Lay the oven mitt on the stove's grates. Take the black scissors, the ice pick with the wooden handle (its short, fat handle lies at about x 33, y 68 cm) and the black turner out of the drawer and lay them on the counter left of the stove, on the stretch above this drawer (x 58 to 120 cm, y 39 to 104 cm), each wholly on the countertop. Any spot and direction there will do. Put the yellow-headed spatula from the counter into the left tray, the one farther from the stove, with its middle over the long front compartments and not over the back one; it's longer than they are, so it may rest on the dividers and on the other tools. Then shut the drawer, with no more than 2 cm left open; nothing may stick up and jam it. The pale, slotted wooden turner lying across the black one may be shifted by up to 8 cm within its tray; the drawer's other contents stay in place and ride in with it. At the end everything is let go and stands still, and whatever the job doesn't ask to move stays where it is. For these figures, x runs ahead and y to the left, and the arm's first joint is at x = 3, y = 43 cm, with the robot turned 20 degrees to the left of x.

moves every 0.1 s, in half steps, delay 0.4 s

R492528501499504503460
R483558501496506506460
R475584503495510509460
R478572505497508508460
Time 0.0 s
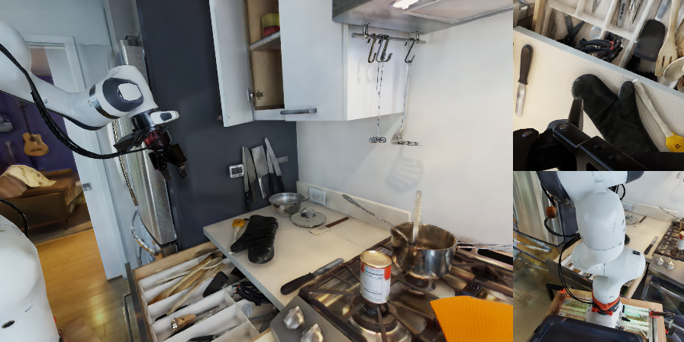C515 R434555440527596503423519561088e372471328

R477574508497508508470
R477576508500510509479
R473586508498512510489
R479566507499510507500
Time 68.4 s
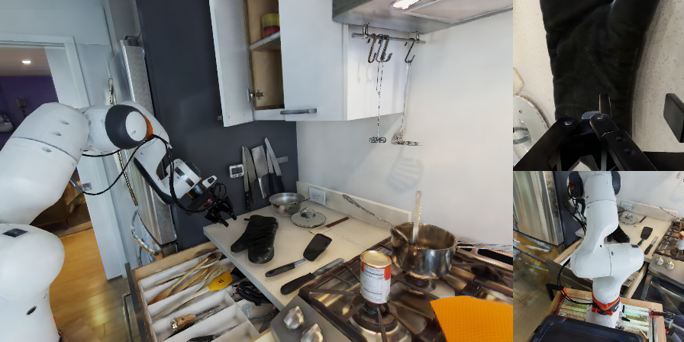C515 R464622502564577496424563515048e406507404

R511490539508488479500
R509492540508488479500
R507492539508488479500
R503492536510490482500
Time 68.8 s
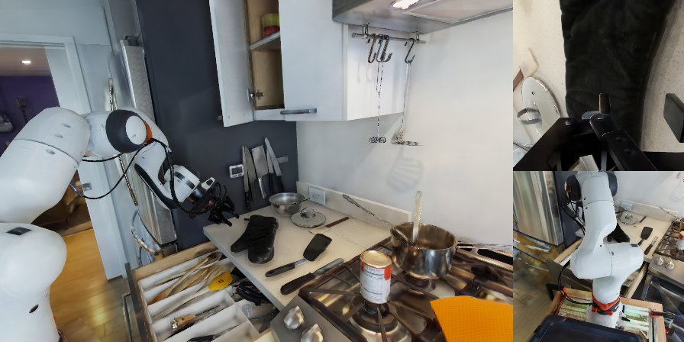C515 R467622505571571500430570511048e404510407

R498490529509494487500
R496490526509496491500
R495486524508496494500
R496486521508496494500
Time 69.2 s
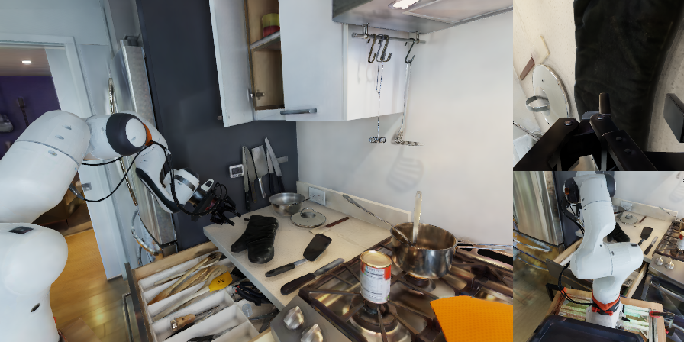C515 R469623507576565503435576507048e403512408

R496486521508496494500
R495490518506496495500
R496496511505498496500
R498500505
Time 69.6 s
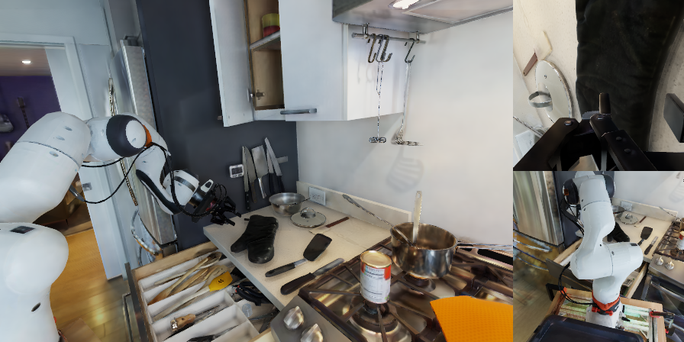C515 R469623509577564504436577507048e402514409

hold
hold
hold
hold
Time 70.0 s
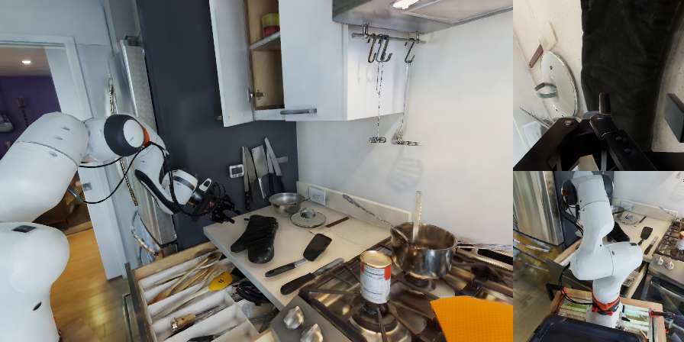C515 R469621511579561507438578509048e400514409

hold
hold
hold
R508528499
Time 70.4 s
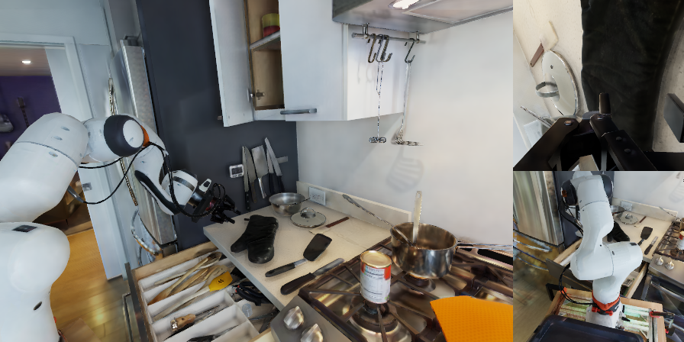C515 R469621511579561507439578509048e400514409

R516558497
R516560497
R525570497
R529566500
R530558504
R535546504
R535534504
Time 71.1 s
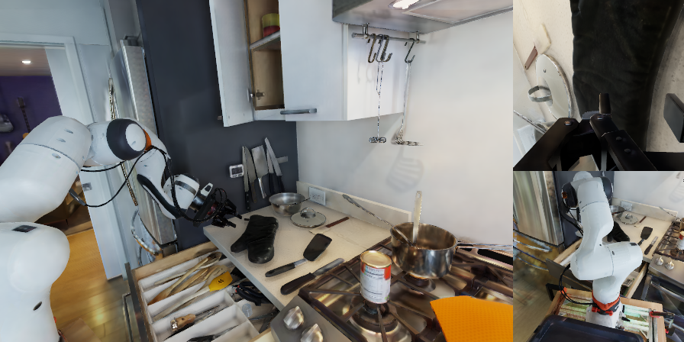C515 R470627510579561507439578508048e401517411

R534524502
R524512505
R521508504
R519506503
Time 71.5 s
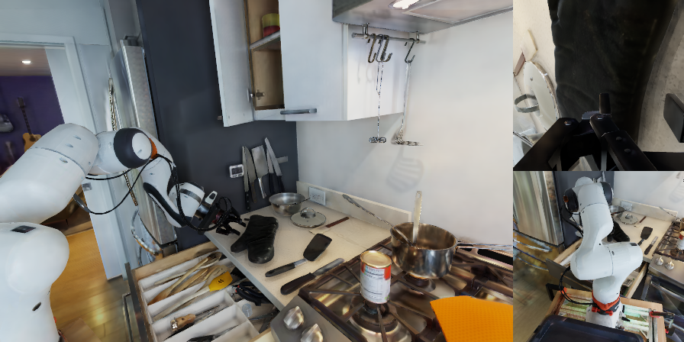C515 R474636509579561507439578508048e403523413

R520506500
R522508499
R522508499
R519508498
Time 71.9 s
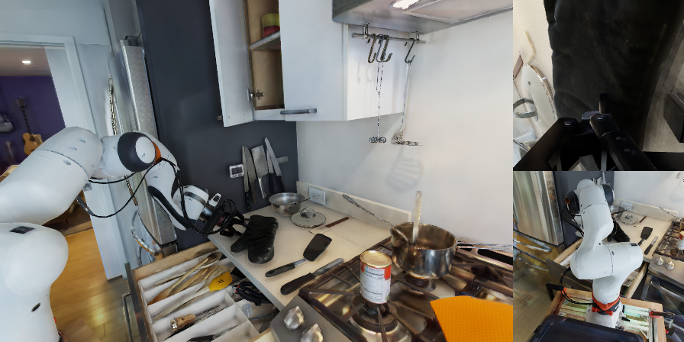C515 R478638509579561507439578509048e404526413

R514508498
R510508498
R508508499
R506508499
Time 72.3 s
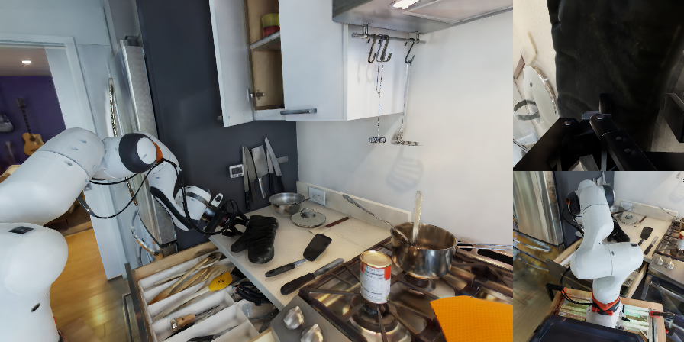C515 R480639509579561507439579509048e405527414

R505508498
R504508498
R501508497
R501508497
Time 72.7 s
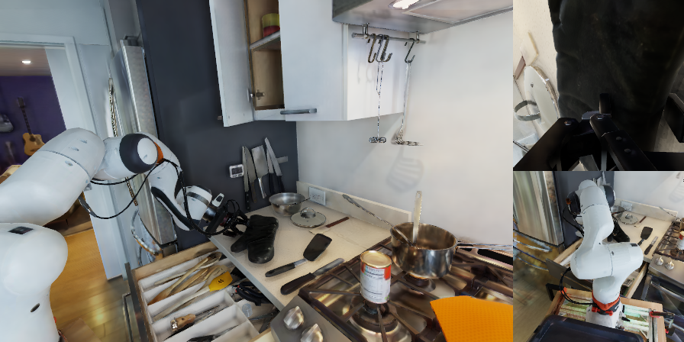C515 R481639509579561507439579509048e406527413

R498508496
R498508496
R498508496
R498508496
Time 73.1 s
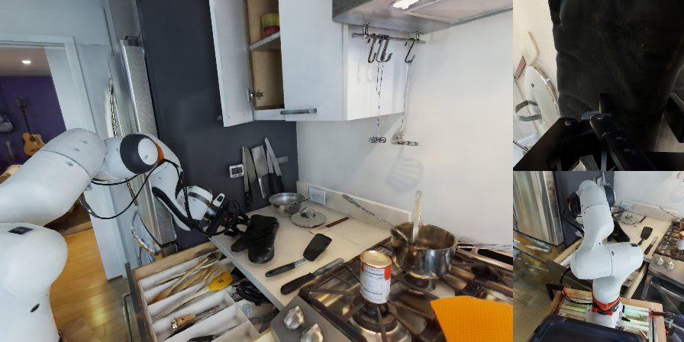C515 R482639509579561507439579510048e406527413

R498508496
R498508496
R498510496499500503460
R497512497498500501460
R497510497498500501460
R495508498498500501464
R495506498498500501464
R495506498498500501464
R495488498
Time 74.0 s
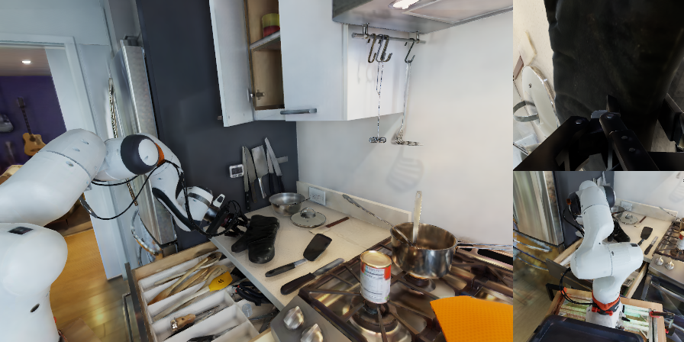C515 R482640509579561508439578509036e406528414

R495470498
R496434495498500495490
R494396492497500488490
R495362478498500490490
R495336460498502490490
R491360456497502493490
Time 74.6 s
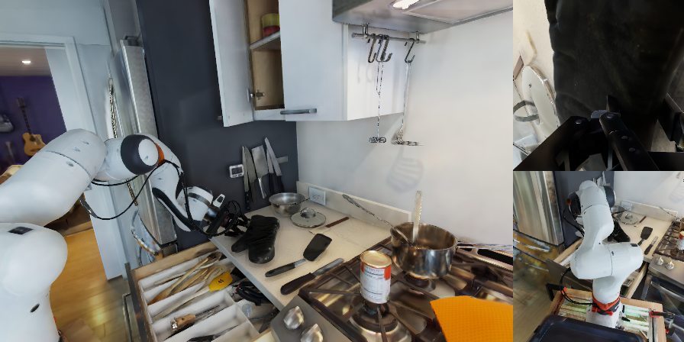C515 R482640509579561508439578509036e406527413

R487396456495504494490
R485432461496504495490
R484456465496502495490
R485462472496502495490
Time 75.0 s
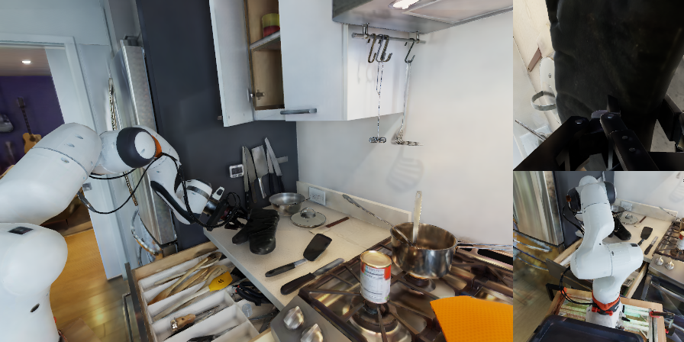C515 R483628510580559509440580509036e406522412

R487460477498502495490
R489458481498502495490
R492464486
R496478491
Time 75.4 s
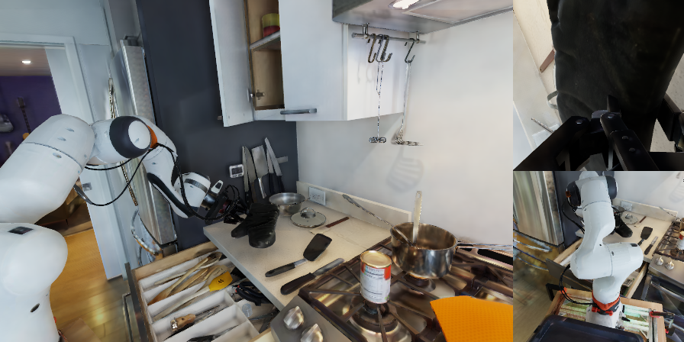C515 R483623508580559508440580509036e405515409

R502492495
R504502498
R505508502
R502508505
